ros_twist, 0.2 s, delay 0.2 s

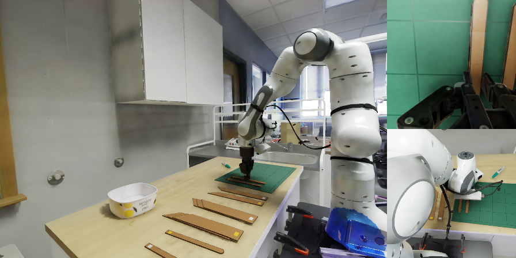R 419 -158 23, 0 0 -100, 7 100 0, 16. Camera 49 797 362, 60 -80 -7, -80 -60 -4

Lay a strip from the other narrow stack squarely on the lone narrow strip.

twist: {linear: {x: 0.006, y: -0.003, z: -0.005}, angular: {x: -0.01, y: -0.01, z: 0.01}}
gripper: {position: 0.004}
